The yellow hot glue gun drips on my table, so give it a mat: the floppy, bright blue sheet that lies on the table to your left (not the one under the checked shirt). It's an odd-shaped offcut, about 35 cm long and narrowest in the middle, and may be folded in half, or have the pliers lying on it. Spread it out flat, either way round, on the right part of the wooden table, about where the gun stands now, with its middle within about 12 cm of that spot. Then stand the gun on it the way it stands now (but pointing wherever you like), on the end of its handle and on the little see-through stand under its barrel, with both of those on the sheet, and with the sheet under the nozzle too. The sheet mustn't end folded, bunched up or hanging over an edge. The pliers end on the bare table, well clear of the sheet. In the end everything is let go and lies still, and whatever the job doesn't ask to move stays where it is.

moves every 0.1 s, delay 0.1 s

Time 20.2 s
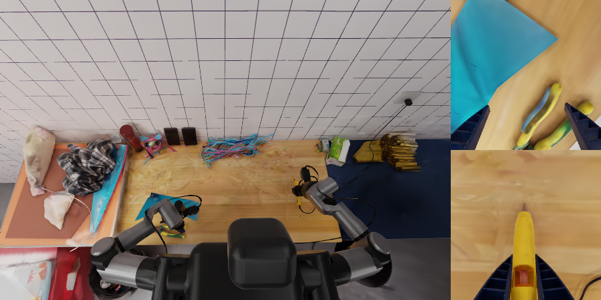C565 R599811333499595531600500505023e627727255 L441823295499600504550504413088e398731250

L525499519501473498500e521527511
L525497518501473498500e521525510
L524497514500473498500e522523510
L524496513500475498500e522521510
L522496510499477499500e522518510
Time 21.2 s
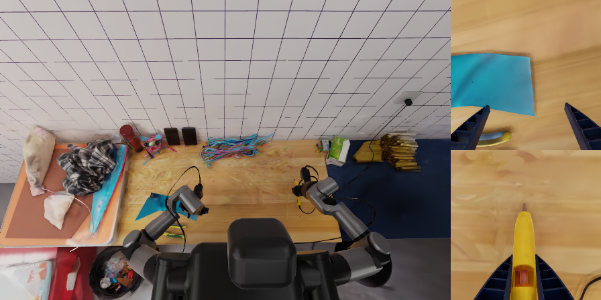C565 R599811333499595531600500505023e627727255 L462820306500600500599500483088e417751259

L503499502e503502501
hold
hold
hold
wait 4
R498500499500492500490 L500503500500500500460
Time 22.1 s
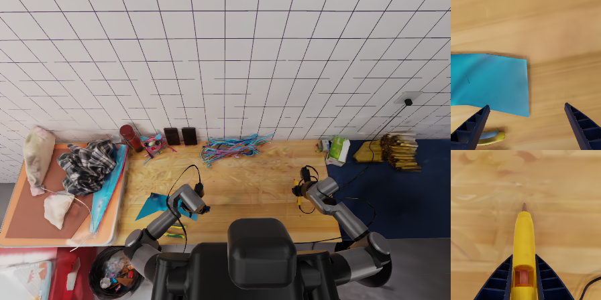C565 R599811333499595531600500505023e628727255 L462820306500600500599499486088e419751260

R497500498500484500490 L499507500500500500460
R500500497500483500490 L499510499500500500461
R501501496499483499490 L500511498500500500480e494493504
R501501495499482499490 L500510499500500500493e493492506
R499500497500482500490 L496509500
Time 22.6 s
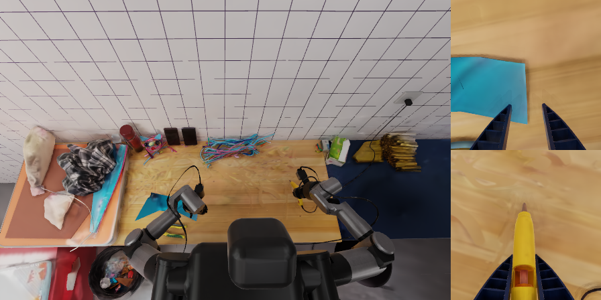C565 R596811331488595528593501538023e629724255 L462824307501600500599499486035e418751260

R500500498500483500490 L498509499
R500500498500483499490 L499510499
R500500498500483499490 L500509498
R499500498500483500490 L500507498e498497503
R500500498500483500490 L500506498e498496504
